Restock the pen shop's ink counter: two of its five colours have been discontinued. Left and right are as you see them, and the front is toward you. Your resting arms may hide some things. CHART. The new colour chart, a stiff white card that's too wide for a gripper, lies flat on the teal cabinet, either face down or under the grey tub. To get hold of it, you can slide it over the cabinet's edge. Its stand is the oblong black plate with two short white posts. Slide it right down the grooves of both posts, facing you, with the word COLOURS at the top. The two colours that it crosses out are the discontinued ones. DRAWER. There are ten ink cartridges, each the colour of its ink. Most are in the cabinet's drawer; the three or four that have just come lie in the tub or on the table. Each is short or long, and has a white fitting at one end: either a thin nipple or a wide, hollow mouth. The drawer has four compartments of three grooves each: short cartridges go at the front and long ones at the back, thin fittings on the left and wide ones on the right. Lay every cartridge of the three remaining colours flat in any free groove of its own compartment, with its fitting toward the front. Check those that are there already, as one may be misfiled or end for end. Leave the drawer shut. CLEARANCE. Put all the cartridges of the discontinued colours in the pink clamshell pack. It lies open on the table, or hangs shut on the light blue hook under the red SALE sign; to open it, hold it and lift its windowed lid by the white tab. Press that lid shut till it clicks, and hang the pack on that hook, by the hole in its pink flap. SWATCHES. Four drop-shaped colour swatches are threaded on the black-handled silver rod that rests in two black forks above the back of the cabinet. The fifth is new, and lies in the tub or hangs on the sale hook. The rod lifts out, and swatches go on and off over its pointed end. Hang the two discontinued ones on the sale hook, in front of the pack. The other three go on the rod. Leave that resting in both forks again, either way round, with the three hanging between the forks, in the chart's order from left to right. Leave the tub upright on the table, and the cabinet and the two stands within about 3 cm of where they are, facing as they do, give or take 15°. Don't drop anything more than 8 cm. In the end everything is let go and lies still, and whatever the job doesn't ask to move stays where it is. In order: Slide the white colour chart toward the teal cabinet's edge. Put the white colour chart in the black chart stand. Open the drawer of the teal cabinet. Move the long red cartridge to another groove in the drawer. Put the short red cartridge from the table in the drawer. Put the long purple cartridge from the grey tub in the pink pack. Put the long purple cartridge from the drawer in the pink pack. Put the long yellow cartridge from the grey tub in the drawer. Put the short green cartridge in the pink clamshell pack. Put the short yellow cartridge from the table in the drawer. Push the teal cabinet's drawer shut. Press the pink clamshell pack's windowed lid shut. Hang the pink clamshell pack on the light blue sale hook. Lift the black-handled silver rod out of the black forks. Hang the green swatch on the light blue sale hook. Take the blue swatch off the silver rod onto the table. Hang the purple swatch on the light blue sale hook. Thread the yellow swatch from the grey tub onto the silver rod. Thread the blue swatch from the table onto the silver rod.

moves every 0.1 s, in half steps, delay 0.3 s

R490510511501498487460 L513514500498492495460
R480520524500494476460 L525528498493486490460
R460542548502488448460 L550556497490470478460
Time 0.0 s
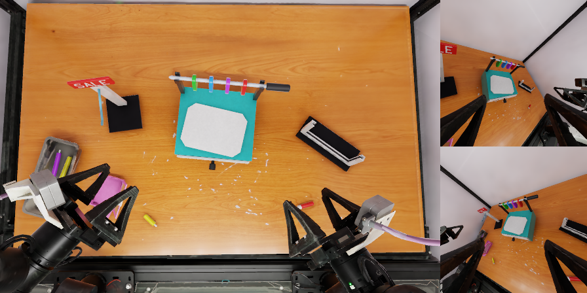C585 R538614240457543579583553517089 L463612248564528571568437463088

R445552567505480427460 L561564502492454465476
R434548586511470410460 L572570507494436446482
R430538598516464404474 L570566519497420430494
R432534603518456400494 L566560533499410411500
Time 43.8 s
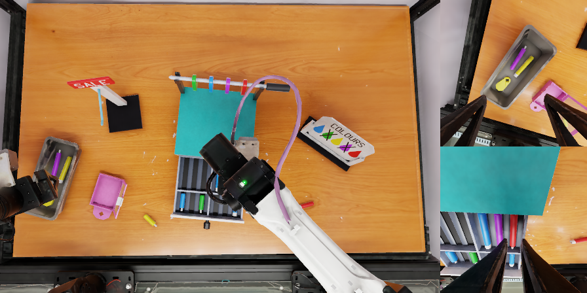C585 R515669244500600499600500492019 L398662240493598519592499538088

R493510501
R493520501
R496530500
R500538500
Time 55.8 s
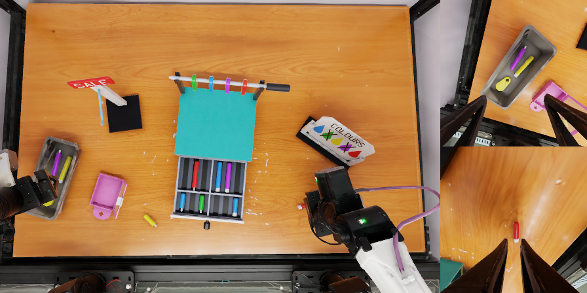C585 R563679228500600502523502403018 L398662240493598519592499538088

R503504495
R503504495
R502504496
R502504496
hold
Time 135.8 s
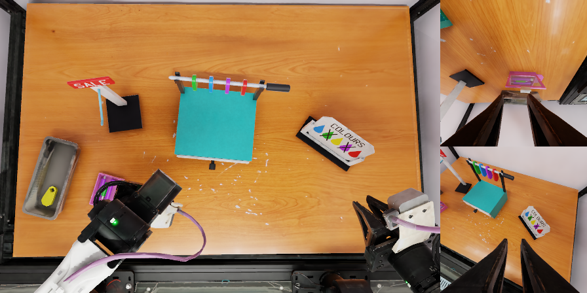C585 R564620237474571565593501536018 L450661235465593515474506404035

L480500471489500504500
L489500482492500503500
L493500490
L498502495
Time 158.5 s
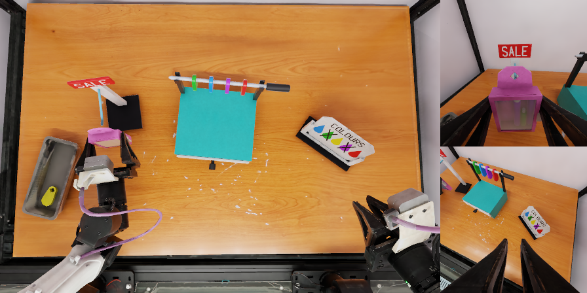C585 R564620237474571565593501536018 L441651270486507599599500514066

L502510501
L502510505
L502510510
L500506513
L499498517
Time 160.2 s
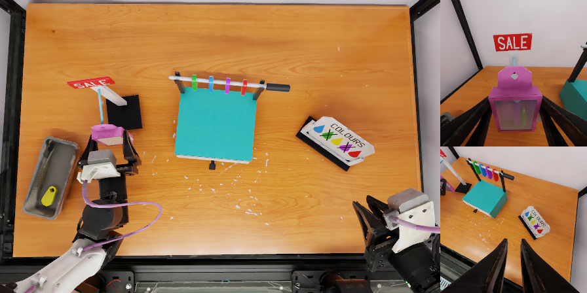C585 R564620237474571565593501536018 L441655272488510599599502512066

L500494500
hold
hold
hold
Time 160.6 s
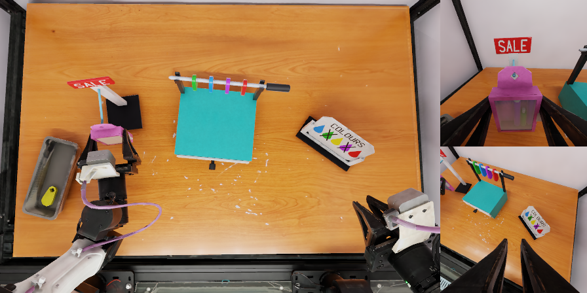C585 R564620237474571565593501536018 L441654272488509599599501512066

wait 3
L499502502
L497502505
L498504508
L498506508500498500500
L498510510
L497514512
L495518515
L494524517
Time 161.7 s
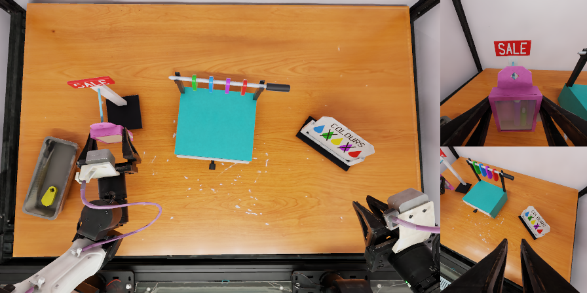C585 R564620237474571565593501536018 L442652273488508599599500512066

L493526521
L493530521494498504500
L492530516494500504500
L498528510492502503500
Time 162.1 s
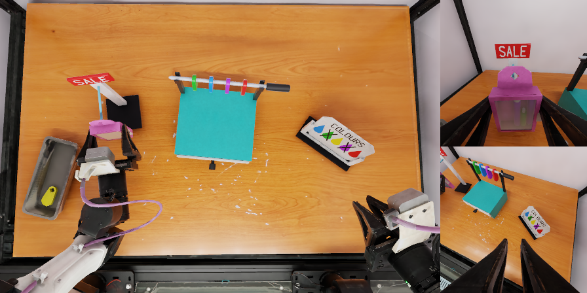C585 R564620237474571565593501536018 L441651275487505599599499513066

L499520506
L500512504
L500512504
L500512504
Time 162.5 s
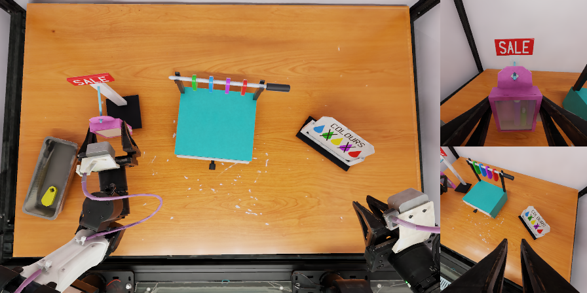C585 R564620237474571565593501536018 L441653277486507599599500514066

L500512504
L501512503
L501512503
L500506500
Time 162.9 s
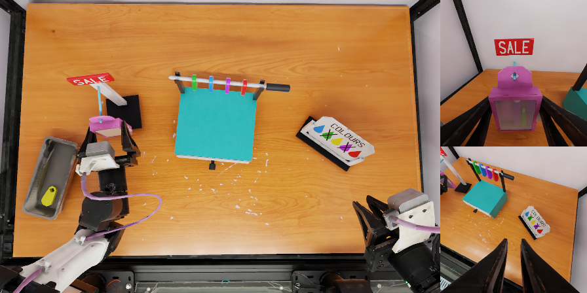C585 R564620237474571565593501536018 L441654277486507599599500514066

hold
L501504498
L501504498
L501504498
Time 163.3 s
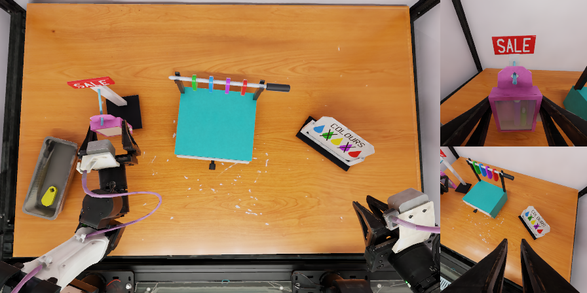C585 R564620237474571565593501536018 L440655277487508599599500513066

L501504498
L501504498
L501504498
L501504498
L501502498
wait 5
R491506514502508510522 L497502512502500501500
R485512528505516518522 L494502526504500502500
R469524556510532540514 L494500541506500501500
R458532580516544556500 L493492554511500501500
R449534604522554576500 L493492554510502502500
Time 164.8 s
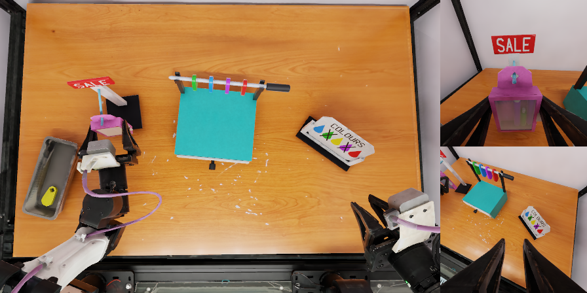C585 R564620237474571566594503534033 L440655278487509599599501513066

R446524621526560591500 L491492553509502504500
R446510631527560603500 L492494547509502504500
R443498637530556611500 L493498543509502504500
R441494636529550617500 L495498529507500503500
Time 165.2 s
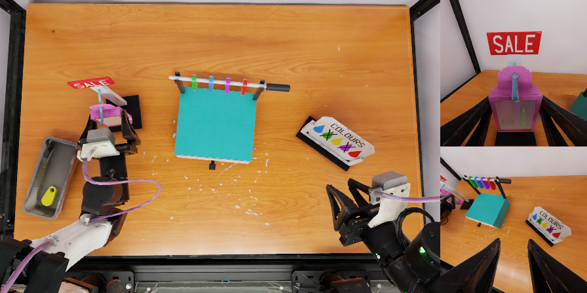C585 R558630246470564571595524519040 L439656285487506599599499513066

R441490631529542622500 L497496516
R444478622529534624500 L497498507
R443460617533528623500 L497498505
R447452601531518614500 L497498505500500504523
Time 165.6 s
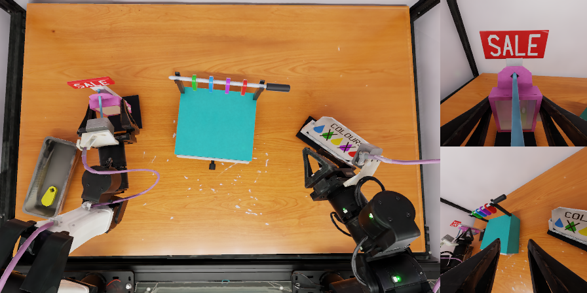C585 R549641263465547581577564496040 L439656290487502599599499513066

R451452583530512607500 L497496505500500504523
R463446560528506588500 L497498505500500504517
R468438545526502572500 L498500504
R477430527526500549500 L502502486
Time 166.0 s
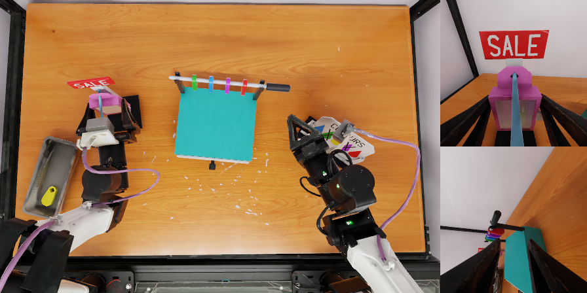C585 R542648280461527588536592488040 L439656290487502599599499513079

R482428516524498533500 L508504468
R483436508521496521500 L512504437496500500500
R486448507516496512500 L512508408493500501500
R487460505512496508500 L513498391493498501500
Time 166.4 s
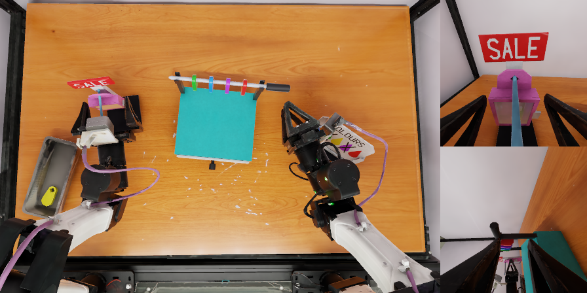C585 R540649286460511591507599491040 L438655291487501599599501513088

R487466505511496505500 L508480393498496499500
R488472503509498504500 L500476414501492498500
R491482500507498503500 L493484430501492498500
R496492500 L487492457501490498500
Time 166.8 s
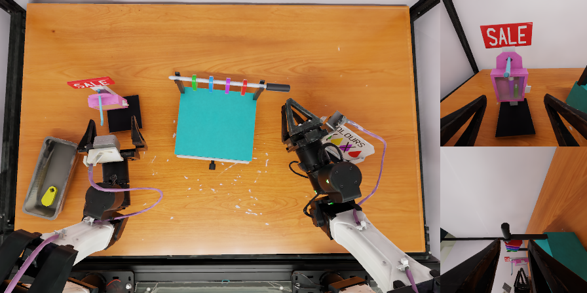C585 R539644287460505591501600495040 L442658279491506599600504509088

L485500471499490497500
L487496481501492498500
R502506501 L490496484501494498500
R502506501 L492496485
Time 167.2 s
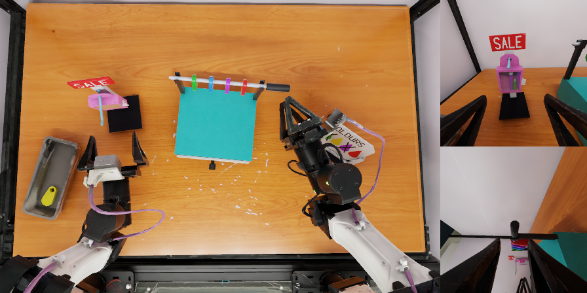C585 R538641287458500591499600500040 L443656271490506599599504510088

R502506501 L492498483
R502506501 L493498486
L495496491
L497496497
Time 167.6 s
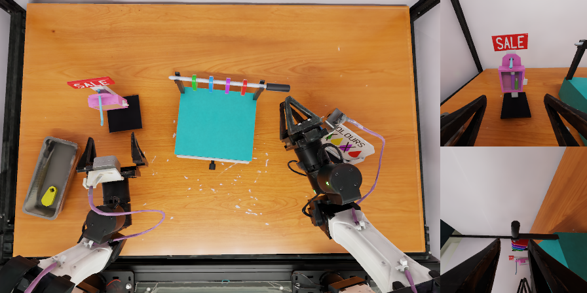C585 R538641287458500591499600500040 L442656270488506599599504511088

hold
hold
hold
hold
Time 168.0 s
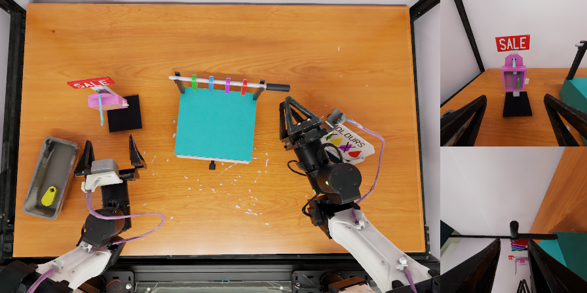C585 R538641287458500591499600499040 L441656269487505599599504513088

R493500515
R487498529
R477498545501500498500
R473502549
R474508543
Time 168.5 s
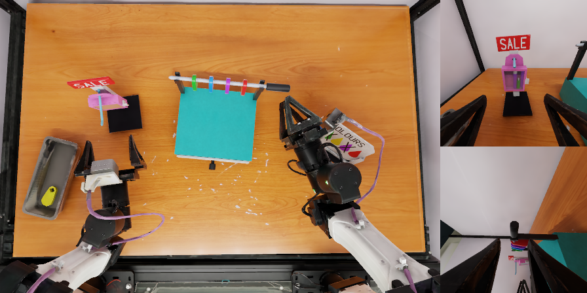C585 R537641288458500591499600500040 L441656269487505599599504513088

R477512536495500496500
R486512520495500496500
R493514510495502496500
R496514500495502496500
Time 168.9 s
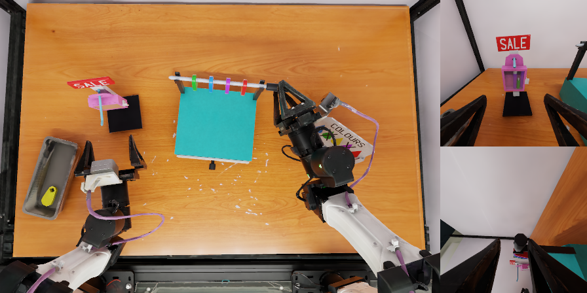C585 R534639296457497590498600502040 L441656269487505599599504513088

R496512500495502496500
R496512500495502496500
R498512499495502496500
R500510500497502497461
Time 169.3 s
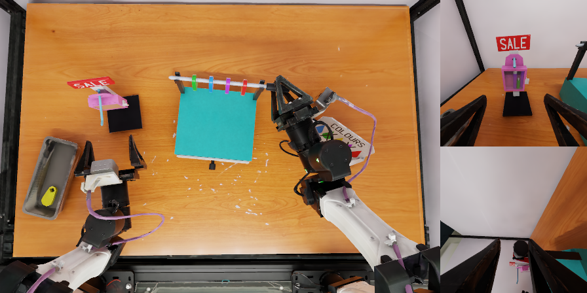C585 R533639297457498590499600502040 L441656269487505599599504513088

R502506501499502497461
R502502501499502497478
R502500501501502498487
R502500501501502498487
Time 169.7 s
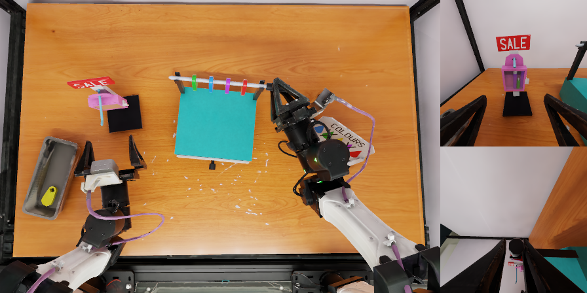C585 R532641297457500590499600500019 L441656269487505599599504513088

R502498501501500498487
hold
hold
R502484501
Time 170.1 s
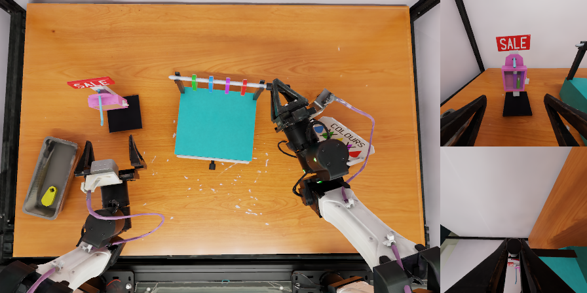C585 R532641297458500591500600499014 L441656269487505599599504513088

R500468500
R500456500
R501444498
R503448499
R501454498505500504490
R501460498506500507490
R501460498507500508490
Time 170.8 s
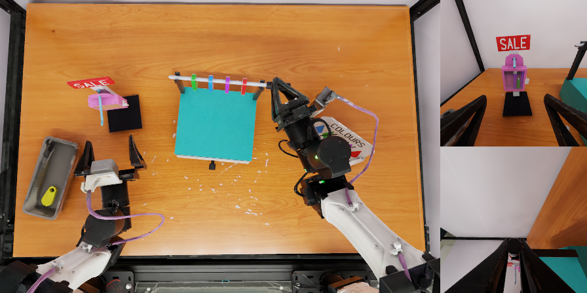C585 R532639298457504590503600497014 L441656269487505599599504513088

R501460498507500508490
R501460498507500508490
R501460498507500508490
R501464498507500508490
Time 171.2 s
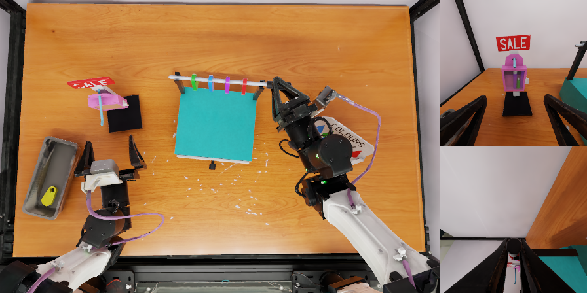C585 R532639298458505590504600496015 L441656269487505599599504513088

R501476498506500505490
R500492500
R500500500
hold
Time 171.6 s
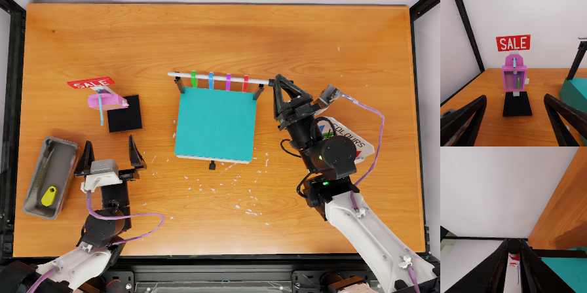C585 R532634298458502591502600499015 L441656269487505599599504513088

hold
hold
R500504500
R500508500
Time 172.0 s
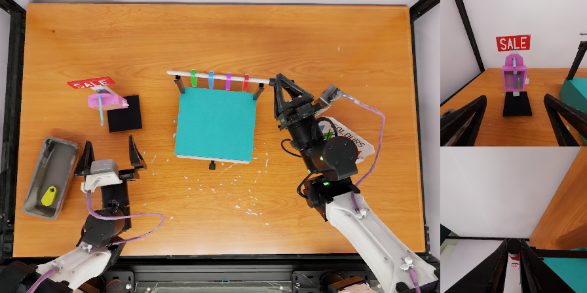C585 R532633298458501591501600499015 L441656269487505599599504513088

R500508500
R500510500
R498510499
R500510500498490499490 L510496492491508505495
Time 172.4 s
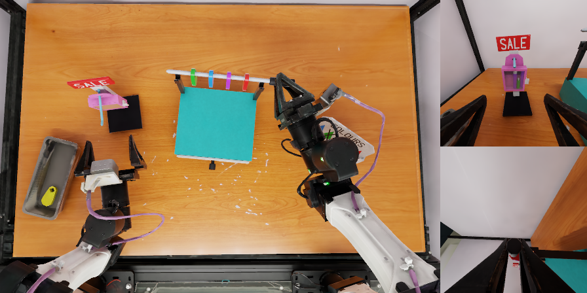C585 R532632298458500591500600501015 L441656269487505599599504513088

R502510501498480499490 L521490483484514510495
R502510501498470499490 L543478474468528521490
R500508500498462499490 L564478470456540528490
R496502498498458499490 L579496473442548539490
R487498494500452500490 L589512480432552546490
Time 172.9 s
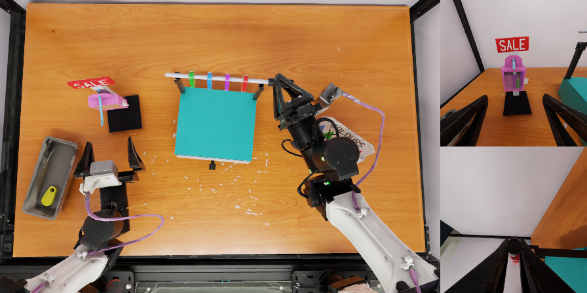C585 R532633297454500589500600500015 L442653267489507599599504511082

R484500492500450500490 L594530482424556551490
R485506491496448498490 L595534476419560551490
R485510489496448500490 L596526474419562546490
R486510487494446499490 L599514473422562541490
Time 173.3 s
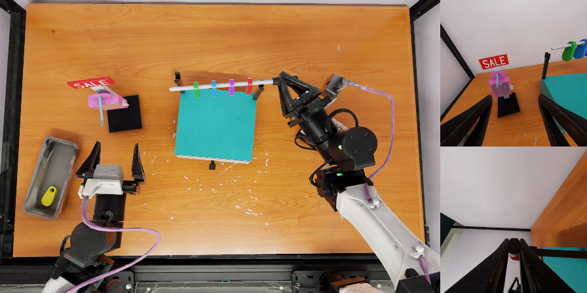C585 R533632298441499580500600501015 L453641264507520598599514490068

R487514485494446499490 L597516477426560536491
R489518486492446498490 L591522476428556533495
R492520485490450498490 L582520476432552528500
R492520483488456497490 L579510477437548522500
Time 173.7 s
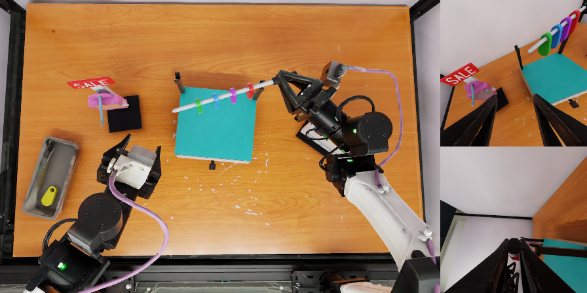C585 R532631298425497566499600504015 L468637265525550583588523459053

R494520484487468499490 L580498484439546518500
R498522486486480498490 L583494488440546516500
R500524491486488498490 L573496490446540512500
R503524497486494498490 L560504486451536510500
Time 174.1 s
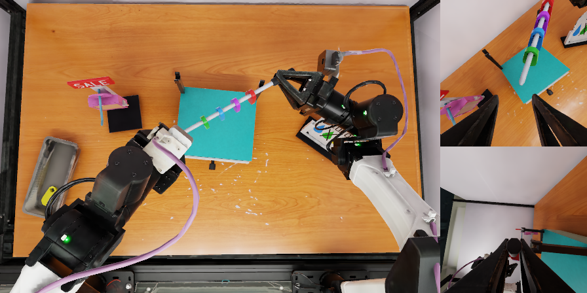C585 R531631298413496548499600505015 L481636266534574558574517435050

R506522501487496499490 L530514470463526509500
R507520503487498499490 L513514468472518507500
R507518503489498499490 L502514468482512505500
R505516503491500500490 L504508478488510501500
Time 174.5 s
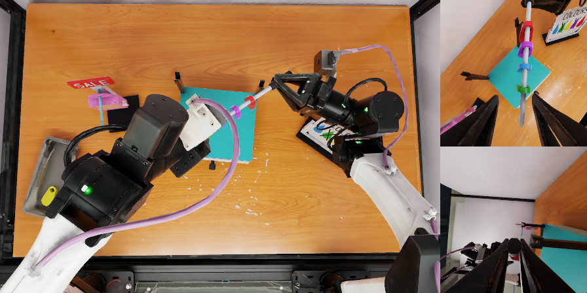C585 R530631296410497543499600504015 L493632270538585537563506422050

R502510501 L508502488494508499500
R500504500 L509500491495508497500
L507500494496506498500
L505500498
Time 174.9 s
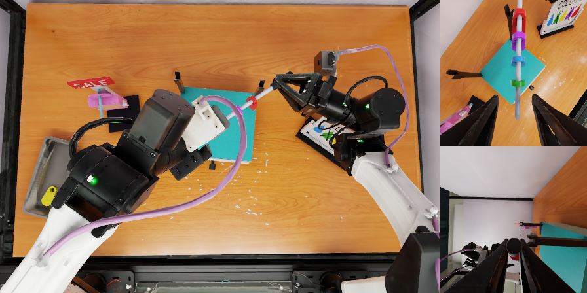C585 R531633296409499542499600500015 L493634267537588529560502420050

L504504500
L502504501
hold
hold
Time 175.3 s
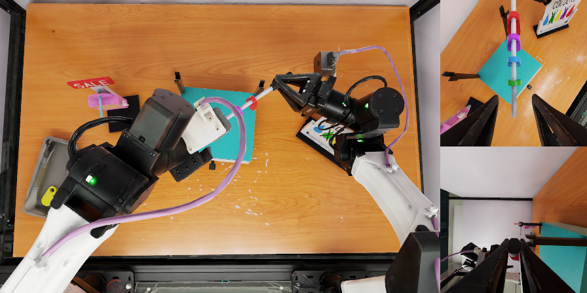C585 R531634296409499542499600499015 L494634266538588527557500418050

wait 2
L507512508
L515528516
L521540521499500502500
L524550524
L520548523
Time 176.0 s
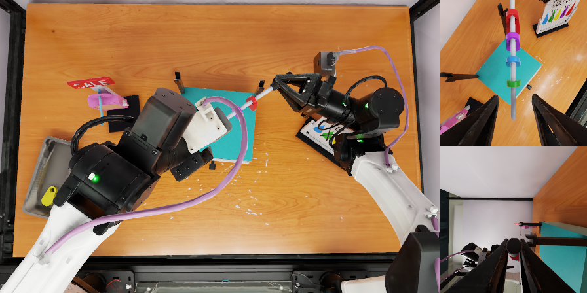C585 R531634296409499542499600499015 L494635266538589526557499418050

L519538522
L512526517
L507524510
L502524505
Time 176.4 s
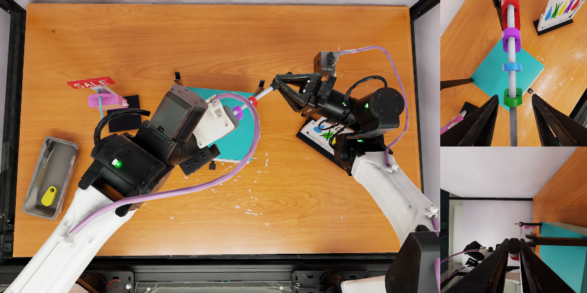C585 R531634296409499542499600499015 L497641268537590524556499417050

L499524502
L497522503499498502494
L497522501499498502494
L497518501499498502488
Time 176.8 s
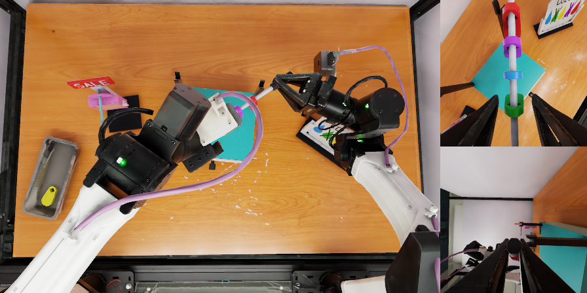C585 R531633296409499542499600499015 L499641269539589525556499417050

L498508504502498501488
L498502504502498501488
L498500504502498501488
L497498503502498501488
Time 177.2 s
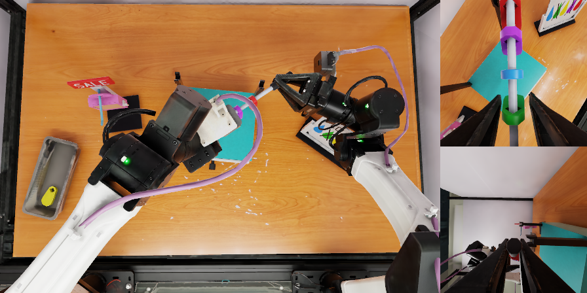C585 R531633296409499542499600499015 L499644269538589524556499417039

L497500501500498500492
L497500501500498500492
L496500500500498500494
L496500500500498500504
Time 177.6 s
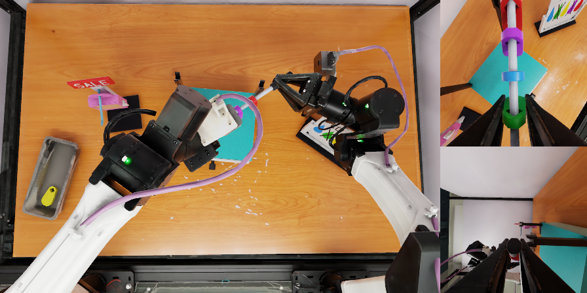C585 R531633296409499542499600499015 L499644270538589525556499417028

hold
hold
L484498492
L471496487
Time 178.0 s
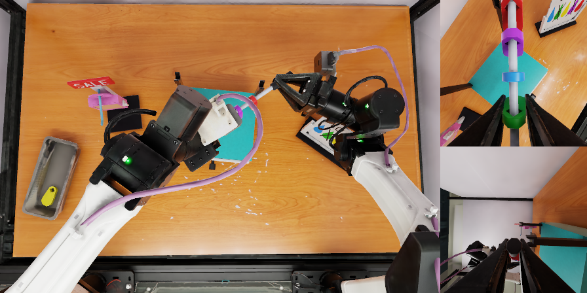C585 R531633296410499543499600500015 L499644270538589526556500417028

L455496473
L438494458
L434492456
L441490461
